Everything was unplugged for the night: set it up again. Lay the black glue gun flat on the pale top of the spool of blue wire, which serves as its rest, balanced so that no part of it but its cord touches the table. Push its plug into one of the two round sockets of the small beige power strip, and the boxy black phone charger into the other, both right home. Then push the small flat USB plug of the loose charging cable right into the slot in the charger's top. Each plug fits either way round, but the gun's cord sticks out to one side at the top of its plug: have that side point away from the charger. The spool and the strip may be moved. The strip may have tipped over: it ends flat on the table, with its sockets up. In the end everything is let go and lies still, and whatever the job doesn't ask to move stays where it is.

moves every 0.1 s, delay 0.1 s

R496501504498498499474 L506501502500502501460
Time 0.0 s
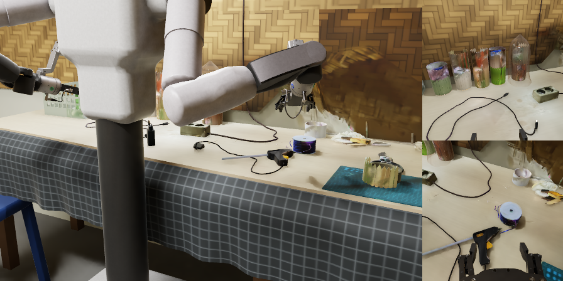C514 R560553553507558581600497493071e485529464 L389555636561530573576502436071e328493523

R492503508496495499474 L512503504499505502460
R484505517492490497483e524480483 L524505508499511504460
R478507523489486496500e535473479 L534506511499515506479e490522527
R468511529484480495500 L546508515498520508491e486527544
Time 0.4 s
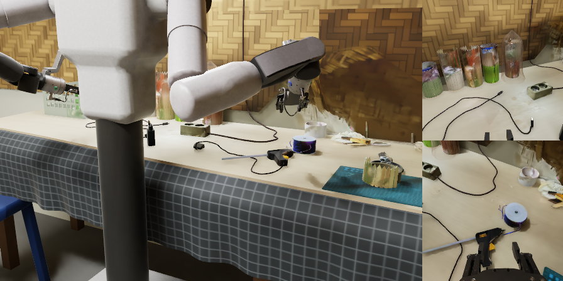C514 R555555559501565576600493504045e493525462 L398557638568536564567504426020e325497532

R465512534483478494500 L554509519498523508500
R463510538483477494500 L559509520499525509500
R464509539482476494500e583465522 L559510520499526510500
R465508540482476492500e590456538 L559509520498526510500
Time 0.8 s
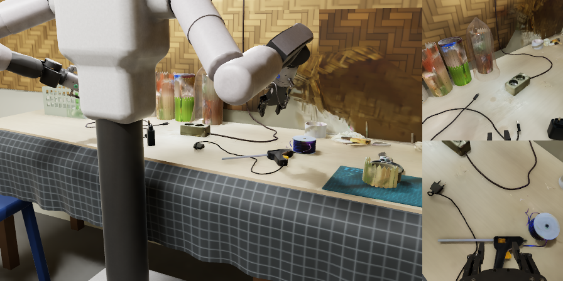C514 R540560573486582555593492536045e517515465 L420563644580548537538507408019e321505557

R466510537482476492500 L556509520499524509500
R480505522490485495500 L535504516500515506500
R487503523490485493500 L533503516500515506500
R489503516493490496500 L526503511500512504500
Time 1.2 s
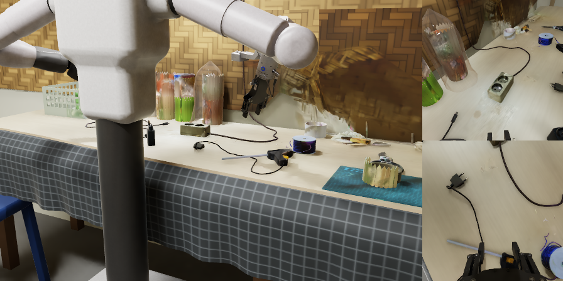C514 R529564583480592535581496558045e541503481 L437568649581558512511506401019e327511586

R483503526489484494500e524503559 L538501518500515505500
R481502529492479491500 L549509518498521508500
R473502533495473489500e513511564 L561505524498523508500
R474500528500470487500e510501549 L554502523499520506500
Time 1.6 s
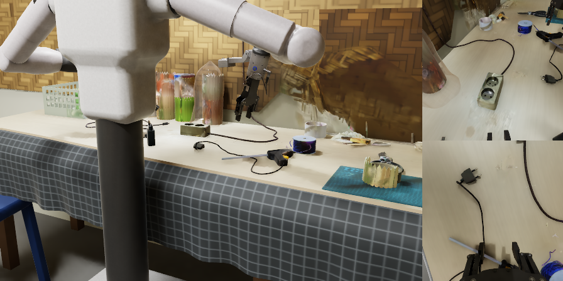C514 R522568590483597518564497577045e548504497 L453572654574567489483503402019e344519602

R480499519505471487500 L546501520499516505500
R482502511505473489500 L531502514499511504500
R481505507504474489500 L522500509500508503500e529488523
R481505507505474489500e504494516 L509500505500504501500e511488514
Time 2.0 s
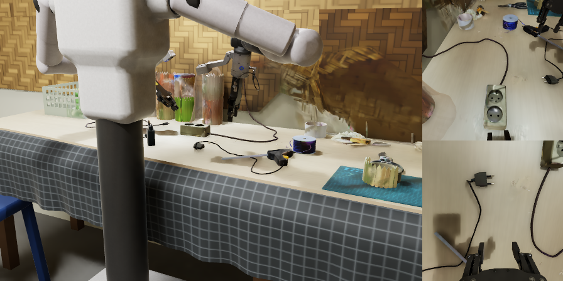C514 R516569596494598519527483595045e550504509 L467573659567570475466500406019e363520616

R480505506505473490500e504491516 L503499502
R483504507504473488500
R482504508504474488500
R479504507504473490500 Le496492505
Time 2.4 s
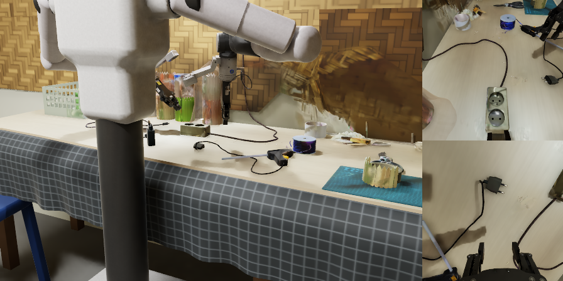C514 R509571598502597524487476596045e551503514 L468573659566570474464500407019e365518619

R481505506504473490500e502494516 Le496490506
R481505506504474489500e502492517 L498501502
R482504507505474488500
R481505508505473489500
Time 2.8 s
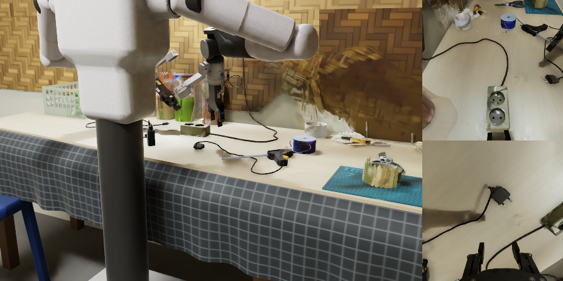C514 R502573601507595532448476582045e551502520 L467573660566571475465500406019e364516620

R480506506504473490500
R481505506504474489500 Le497491505
R480505506504474489500e499494518 Le496491505
R480506506504474490500e499493518 L497501502
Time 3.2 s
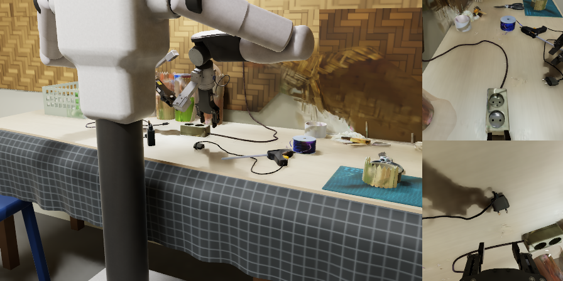C514 R495576604508591540418483555045e550503526 L468573660566570475464500407019e364515621

R483505507504474489500
R486510504503480492500
R489514502502486494500
R495517499501493497500
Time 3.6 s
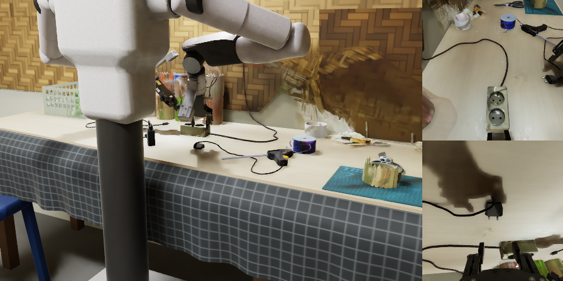C514 R490579606506588547404492528045e549502530 L467573660566570475464500407019e364514621

R496518497 Le498492504
R499512497 Le498493504
R499505498
hold
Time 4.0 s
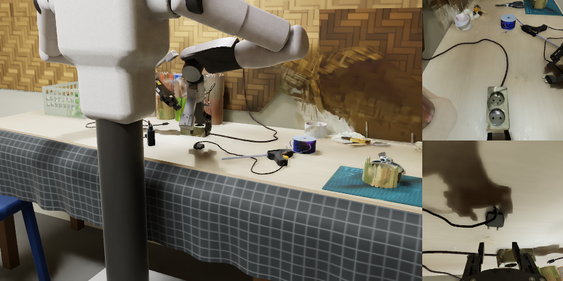C514 R489584605506588547404492526045e549504531 L467573660566571475464501407019e363512622

hold
hold
hold
hold
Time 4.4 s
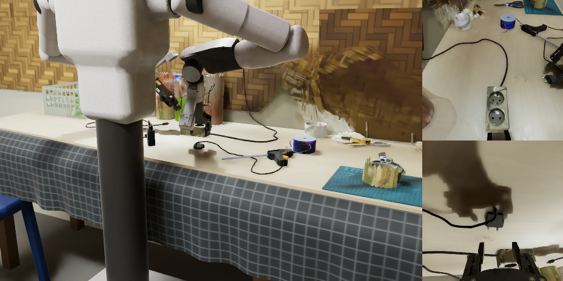C514 R489584605506588547404492526045e548504531 L467573660566570474464500407019e363512622

hold
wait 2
R500504499
R500508499
R501517497500501499500
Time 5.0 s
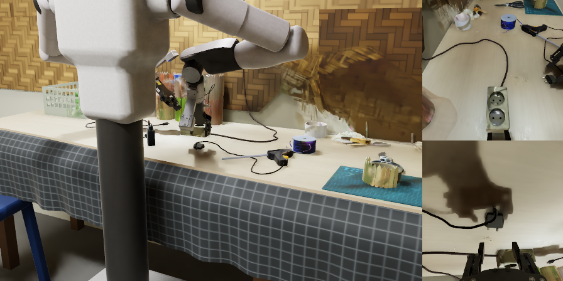C514 R489585605506588547404492526045e548505531 L467573660566570475464500407019e363512622

R501523496501502499500
R499522494
R499517494
R499511495
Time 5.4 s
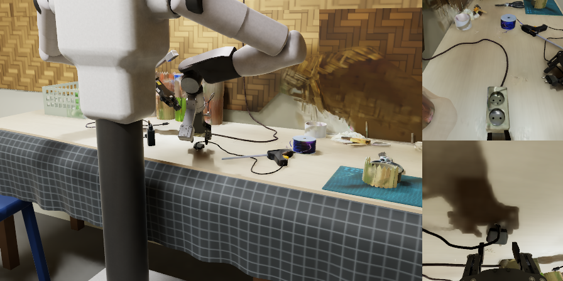C514 R489593604507587548404493528045e547507531 L467573660566570475464500407019e363512622

R499508495
R499504496
R500502498
hold
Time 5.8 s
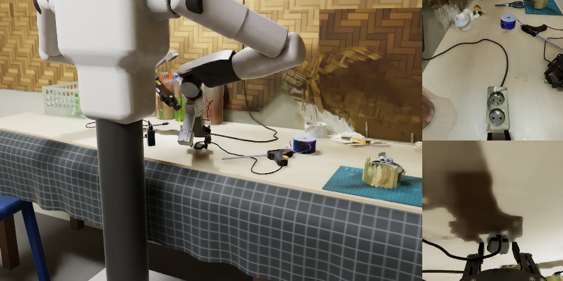C514 R488595603507587548404493528045e547508530 L467573660566570475464500407019e363512622

hold
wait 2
R501500500500500500460
R501500500500500500460
R501500500500500500465
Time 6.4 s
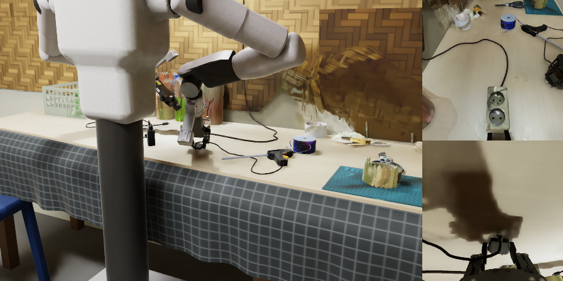C514 R488595603507587548404492528035e547508530 L467573660566570475464500407019e363512622

R500500500500500500465
R500500500500500500465
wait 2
R500494500
R500488500
R500480504499502503490
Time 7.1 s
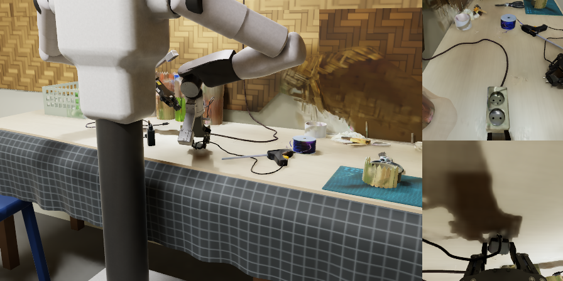C514 R489594602507588547404493528035e547507530 L467573660566570475464500407019e363512622

R500477508498505505490
R501480518496510511490
R499486523493514516490
R504489528493517518490
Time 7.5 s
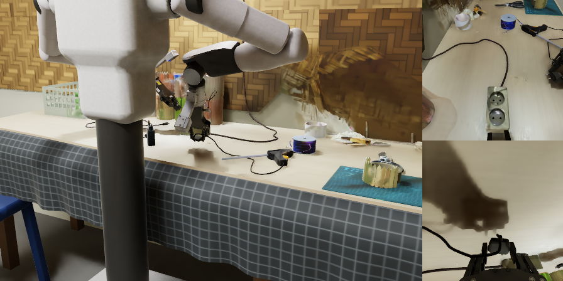C514 R488588606499592539411481542035e548505531 L467573660566570475464500407019e363512622

R501490529493518519490
R502491529492518519490
R500490529492517519490
R501490529492517519490
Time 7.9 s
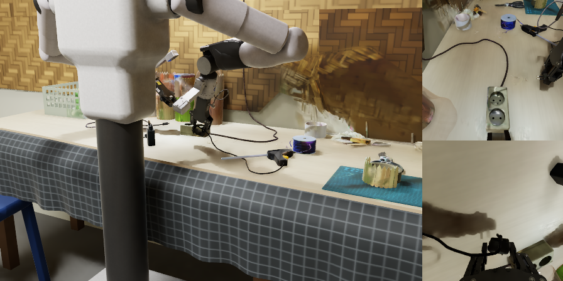C514 R488585615481594529432466565035e547505533 L467573660566570475464500407019e363512622

R500491529491518519490
R500492528491518519490
R499492527491517519490
R500493526491517519490
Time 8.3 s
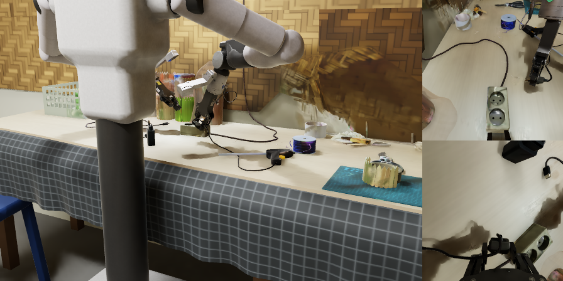C514 R488582625462589524462462584035e545507538 L467573660566570475464500407019e363512622

R499493526491518520490
R499493526491518520490
R499493526491518520490
R499493526491518520490
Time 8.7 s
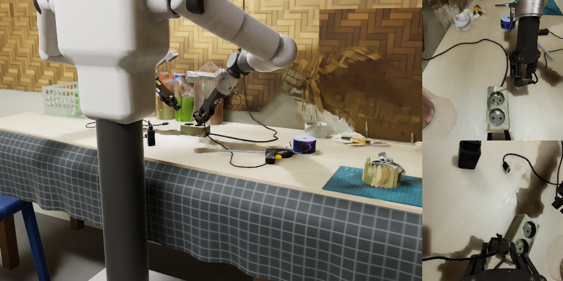C514 R488579635443579525496467594035e541511542 L467573660566570475464500407019e363512622

R499493525490517520490
R498493525490517520490
R498493526490518519490
R498495523491516518490
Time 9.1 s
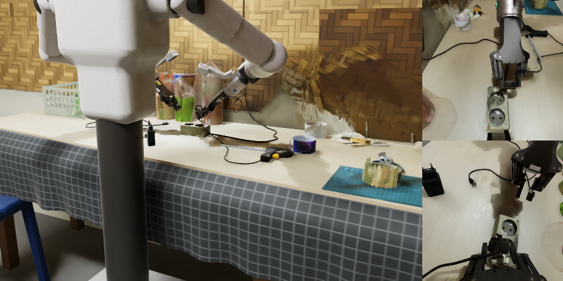C514 R488576645430565530527485595035e536515547 L467573660566570475464500407019e363512622

R497497521493514516490
R497505514495510511490
R497512509497506507490
R498514505499502504490
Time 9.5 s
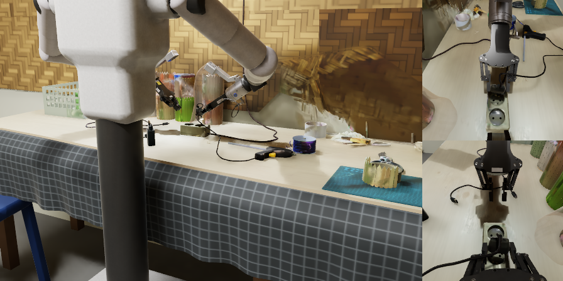C514 R488578651425556537542497591035e531518550 L467573660566570475464500407019e363512622

R497514502
R497507501
R497503501
R498499501
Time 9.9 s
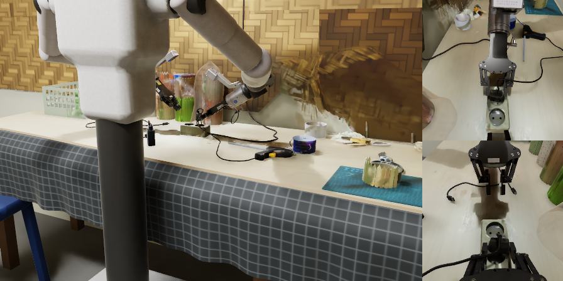C514 R488582651425555537543498590035e528519552 L467573660566570475464500407019e363512622

R498499501
R498498501
R498498501
R498498501
R498499501
hold
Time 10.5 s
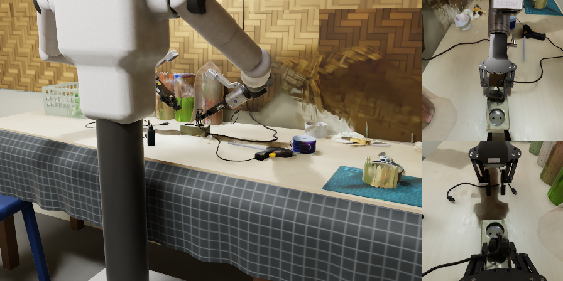C514 R488582651425554537543498590035e528519552 L467573660566570475464500407019e363512622

hold
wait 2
L506500498499502499500
L511499496499504497500
L524497490497509492500
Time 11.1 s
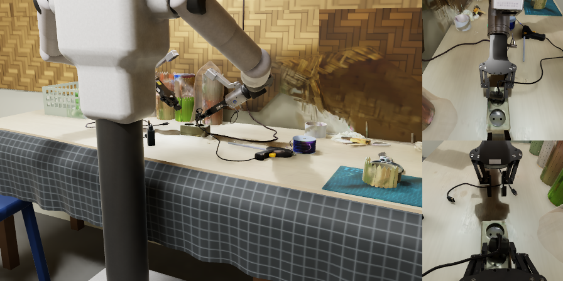C514 R487582651424554537543498590035e528519552 L469573659567569473462500407019e367513623

L534496486496512488500
L536498487496512489500
L532500488497511491500
L524502491498506494500e529497505
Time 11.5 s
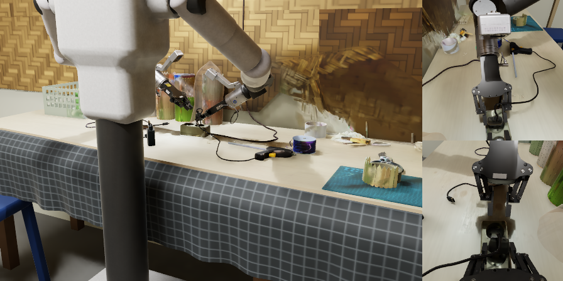C514 R487582651424554537543498590035e528519552 L482571654571557458447504415019e378515624

L518504492498503497500e518496504
L510508494
L510507493
L506504496
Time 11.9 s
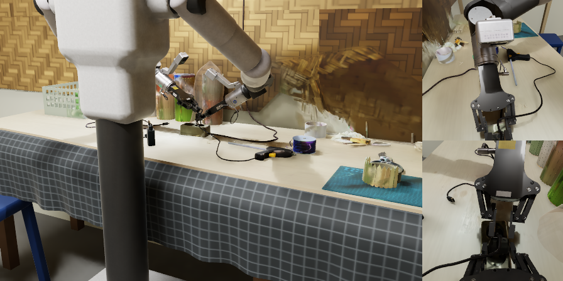C514 R487582651424554537543498590035e528519552 L487573652572554456445504416019e385514625

L502503497
L500502498
L500502498
hold
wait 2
